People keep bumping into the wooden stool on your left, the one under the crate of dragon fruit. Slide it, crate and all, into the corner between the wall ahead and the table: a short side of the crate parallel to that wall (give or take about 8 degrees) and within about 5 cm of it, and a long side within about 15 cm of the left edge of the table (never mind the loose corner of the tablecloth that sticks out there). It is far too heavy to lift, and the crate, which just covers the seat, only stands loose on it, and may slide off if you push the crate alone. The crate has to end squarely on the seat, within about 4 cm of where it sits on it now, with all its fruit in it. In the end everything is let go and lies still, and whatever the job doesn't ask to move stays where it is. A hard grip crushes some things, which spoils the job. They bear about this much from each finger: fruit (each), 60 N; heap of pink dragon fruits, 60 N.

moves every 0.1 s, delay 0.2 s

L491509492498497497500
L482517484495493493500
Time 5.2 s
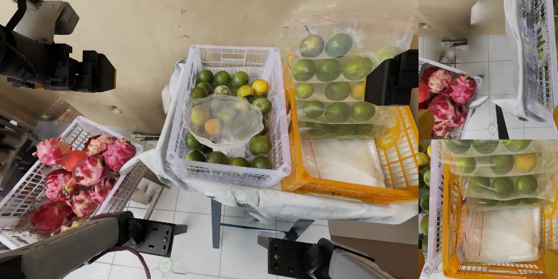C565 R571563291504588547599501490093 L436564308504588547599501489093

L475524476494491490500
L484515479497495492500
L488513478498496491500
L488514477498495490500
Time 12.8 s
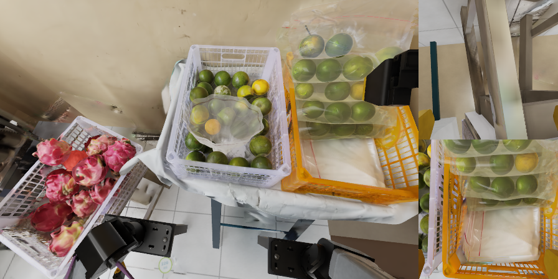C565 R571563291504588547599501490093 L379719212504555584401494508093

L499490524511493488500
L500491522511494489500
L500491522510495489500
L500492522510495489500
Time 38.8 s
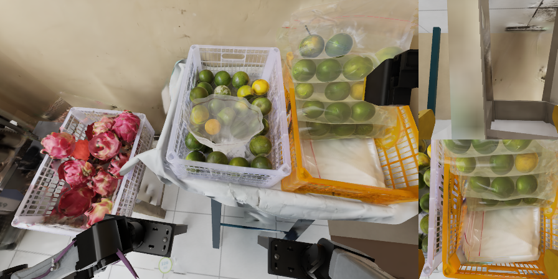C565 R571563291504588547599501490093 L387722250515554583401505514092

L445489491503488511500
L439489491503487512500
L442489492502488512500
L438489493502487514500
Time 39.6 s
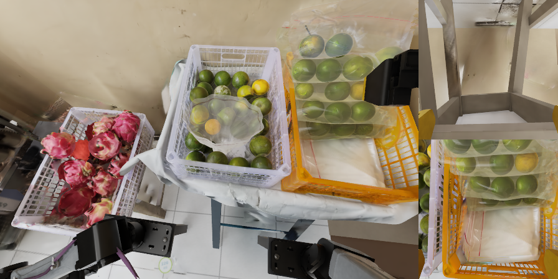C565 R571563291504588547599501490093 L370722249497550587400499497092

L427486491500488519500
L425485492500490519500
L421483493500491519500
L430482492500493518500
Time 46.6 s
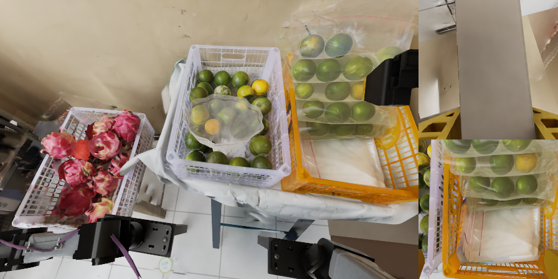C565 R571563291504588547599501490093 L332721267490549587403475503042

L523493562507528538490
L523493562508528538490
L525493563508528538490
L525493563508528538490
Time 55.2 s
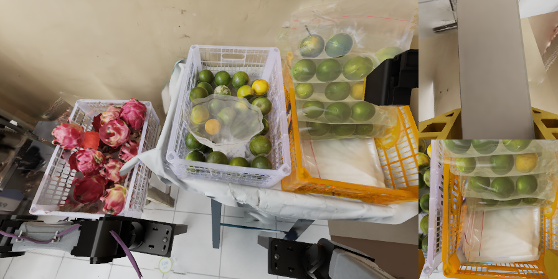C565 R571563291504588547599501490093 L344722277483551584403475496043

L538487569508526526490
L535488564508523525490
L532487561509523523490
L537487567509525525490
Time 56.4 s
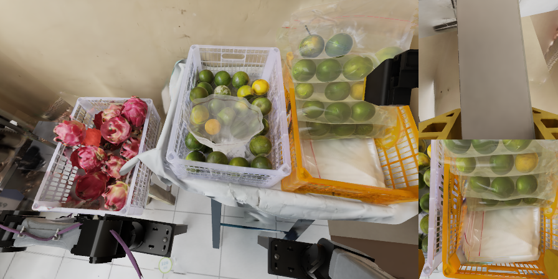C565 R571563291504588547599501490093 L345722281484551584403475496042

L535488560509520517490
L535486556509520516490
L539488559509520515490
L536487557509519514490
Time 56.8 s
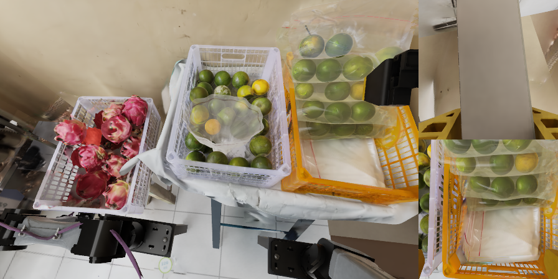C565 R571563291504588547599501490093 L346722282483551584403475496042

L541488565510521515490
L539489561509519513490
L536487557509518512490
L541488566510520514490
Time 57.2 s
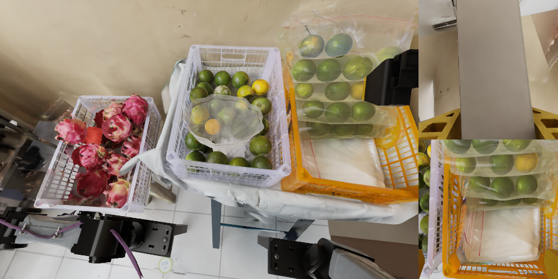C565 R571563291504588547599501490093 L346722283484551584403476496042

L539489561509518513490
L537489559509518511490
L538489556509518510490
L538489552509517509490
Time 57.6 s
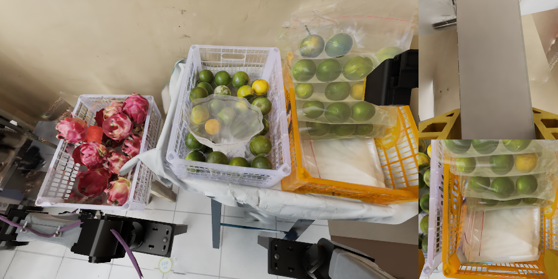C565 R571563291504588547599501490093 L347722285483551584403475496042

L541489556510518508490
L540490556509516507490
L540490554509516507490
L539490552509516507490
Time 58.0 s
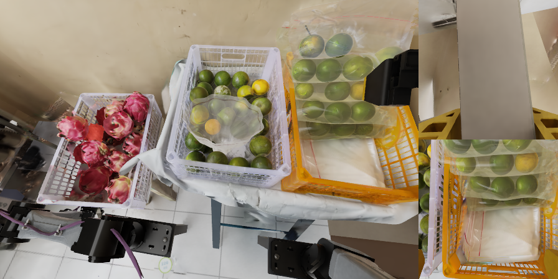C565 R571563291504588547599501490093 L347722287484551585403476496042

L539489549509516507490
L539490551509516507490
L539489548509516507490
L500500500500500500490
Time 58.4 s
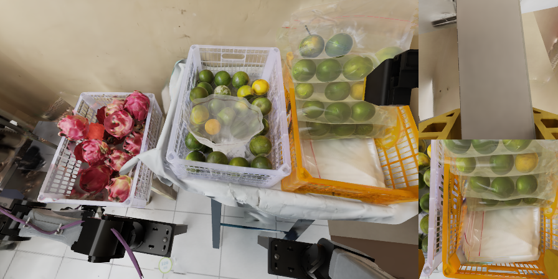C565 R571563291504588547599501490093 L347722288484551585403476496042

hold
L502500502
L502499502
L502499501
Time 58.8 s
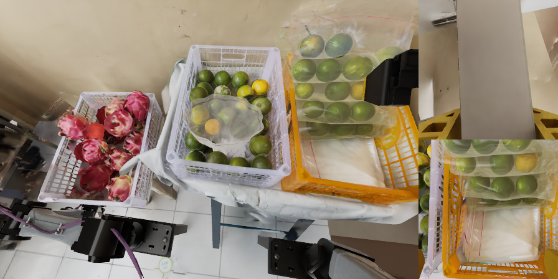C565 R571563291504588547599501490093 L347722289484551585403476496042

L503499501
L503499502
L502499502
L502499502
L502499501
L502499502
L503499502
L503499501
L502499502
L506497504501502502490
L509495510501504502490
L512494515502506503490
L515493520503507503490
L517492525503509503490
L520491530504511504490
L523490536505512504490
L525488541505514505490
L528488546506516505490
L531487551506517505490
L531487551506518506490
L532487552506518506490
L532486552506518507490
L533486553506519508490
L533485553506519508490
L534485553506519509490
L535484553506520509490
L535484554506520510490
L536483555506520511490
L536483555506521511490
L535482556506521512490
L535483559506521513490
L540483566506523513490
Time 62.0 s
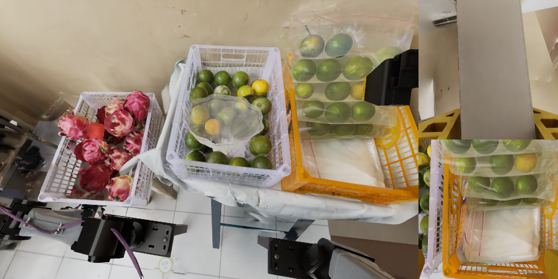C565 R571563291504588547599501490093 L347722289485551585403476497042

L538485562506521512490
L534484560506521513490
L540482563507523513490
L538484559506521513490
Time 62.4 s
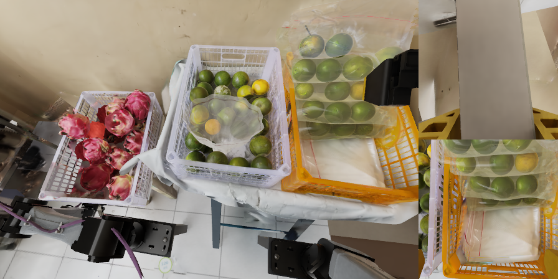C565 R571563291504588547599501490093 L348722290485551585403476498042

L537484558506521513490
L540483564507523514490
L538485560506521513490
L535483558506521514490
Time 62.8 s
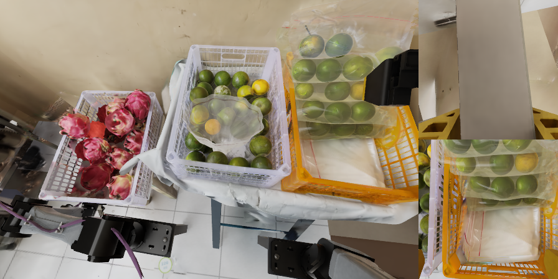C565 R571563291504588547599501490093 L348722291486551585403476498042

L537483554506521514490
L538484558506522514490
L538483563507523515490
L538485560506521514490
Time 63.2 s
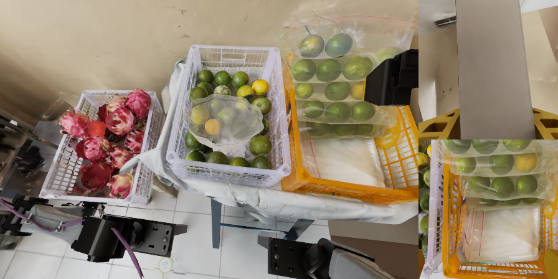C565 R571563291504588547599501490093 L348722292486552584403476499041

L537485560506521514490
L537486561507521514490
L540485567507523516490
L537487563507521515490
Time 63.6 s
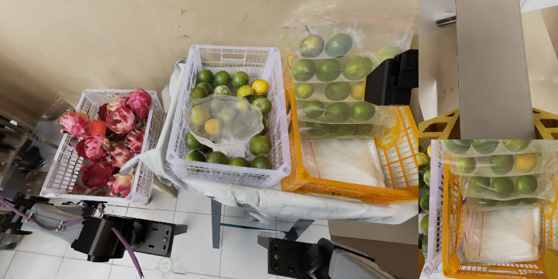C565 R571563291504588547599501490093 L348722293487552584403476500041

L536487559507521514490
L536488558507521514490
L539487565507522516490
L537489562507520515490
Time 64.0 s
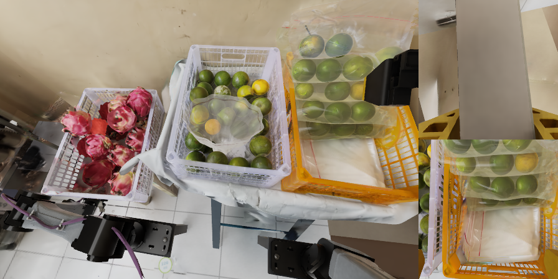C565 R571563291504588547599501490093 L349722295488552584403476501041

L536488559507520516490
L540488568507522517490
L537490563507519516490
L500500500500500500490
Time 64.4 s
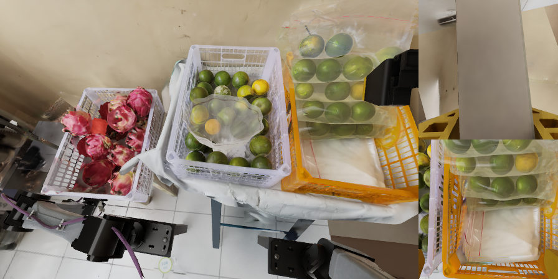C565 R571563291504588547599501490093 L349722295489552585403476502041

L500500500500500500490
L502500502
L502500503
L502500503
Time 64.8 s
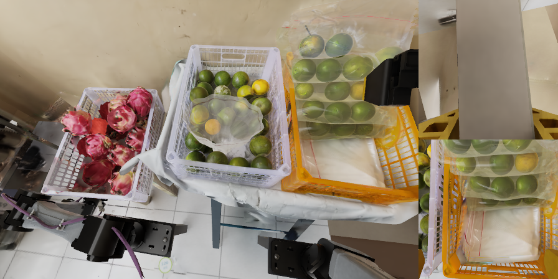C565 R571563291504588547599501490093 L349722295490552585403477503041

L502499503
L502500503
L505496506501502502490
L508495511502504502490
L510493517502506502490
L513491522503508502490
L515490527503509502490
L517488532504511502490
L519487537505513502490
L522485541505514502490
L524483546506516502490
L526482551507518502490
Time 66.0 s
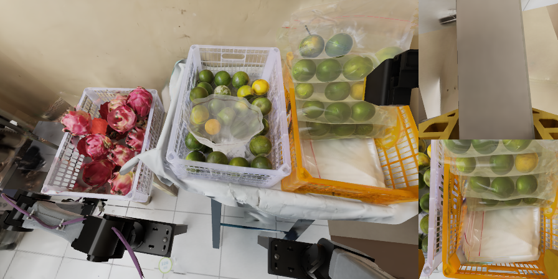C565 R571563291504588547599501490093 L349722295491552585403477503040

L526482553507518503490
L527481553507518504490
L527481554507518504490
L527481556507519505490
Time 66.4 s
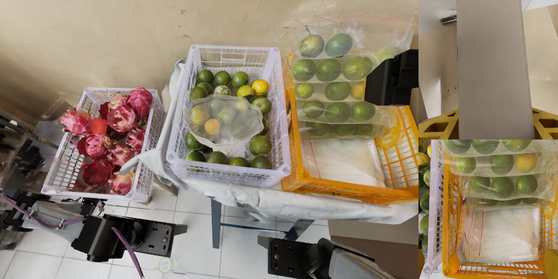C565 R571563291504588547599501490093 L349722295491553585403477504040

L528481557507519505490
L528480557507520506490
L528480558507520506490
L528480559507520507490
L528479560506521508490
L528480563506521508490
L529479561506521508490
L532479570507523509490
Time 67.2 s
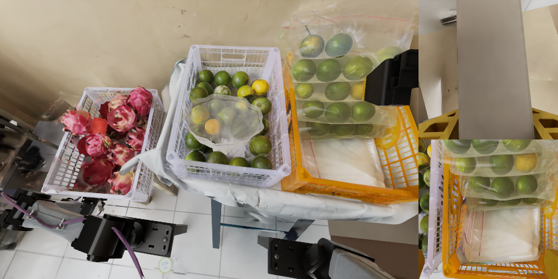C565 R571563291504588547599501490093 L349722296492553584403477505040

L529481565506520509490
L529481562506520508490
L529481565507520509490
L529482564507519508490
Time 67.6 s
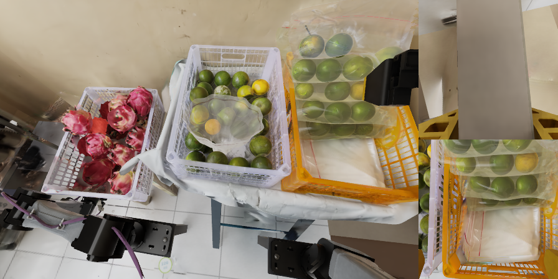C565 R571563291504588547599501490093 L349722296493553584403477506040

L530482562507519508490
L530484563507519508490
L530483561508519509490
L530483560508519509490
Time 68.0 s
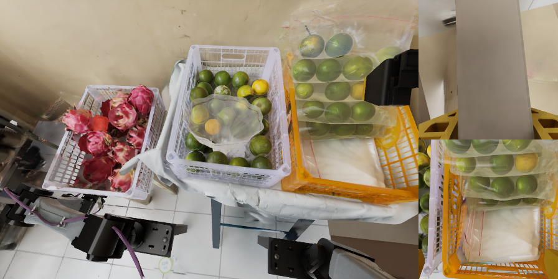C565 R571563291504588547599501490093 L349722300494554584403477508039

L530484565508519510490
L530484563508519510490
L530484562508519510490
L533483570508521511490
L530484564508518510490
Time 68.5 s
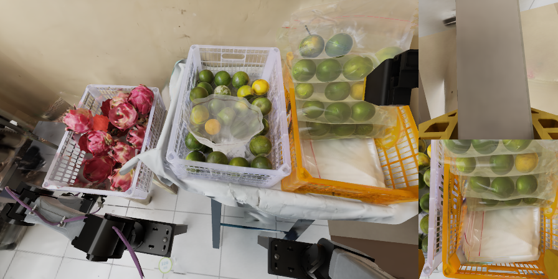C565 R571563291504588547599501490093 L349722300495555584403477509039

L530483560508518510490
L530482560507518510490
L530481560507519511490
L530480560507519512490
L530480560507519512490
L530479561507520512490
L530478559507520512490
L530478560507520513490
L530478559506520513490
L530478561506520513490
L530477560506520513490
L530477560506520513490
L530478562506521514490
L530478561506520514490
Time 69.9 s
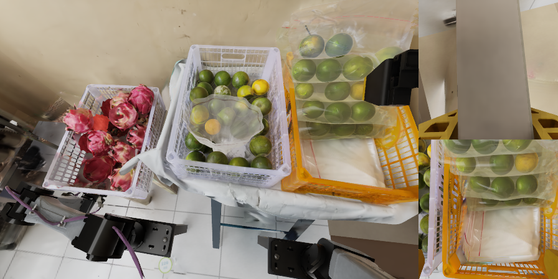C565 R571563291504588547599501490093 L349722300495555583403477509039

L529478561507520514490
L529479564507521514490
L529479563507520514490
L529478561507520514490
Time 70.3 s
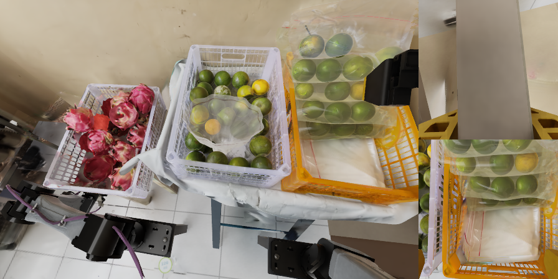C565 R571563291504588547599501490093 L349722301495555583403477510039

L529479562507520515490
L528479564507521515490
L528479562507521515490
L528479564507521515490
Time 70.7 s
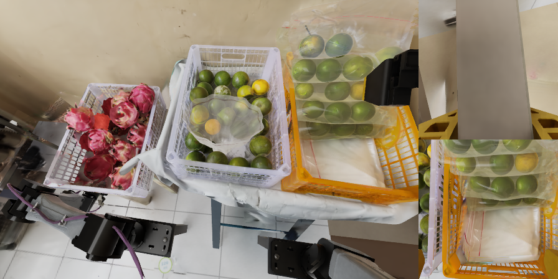C565 R571563291504588547599501490093 L349722302495556583403477510039

L528479562507521515490
L528479563507521516490
L528481564507521516490
L528481564507520516490
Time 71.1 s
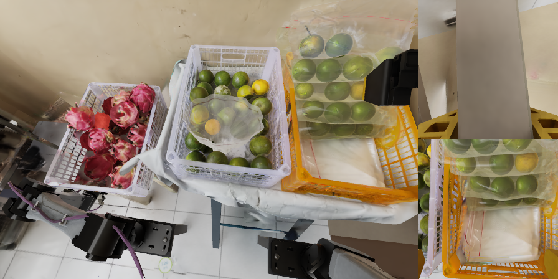C565 R571563291504588547599501490093 L349722303496556583403476511039

L528481564507520516490
L528481564507520516490
L527481563507520515490
L527482564507520516490
L527483565507520516490
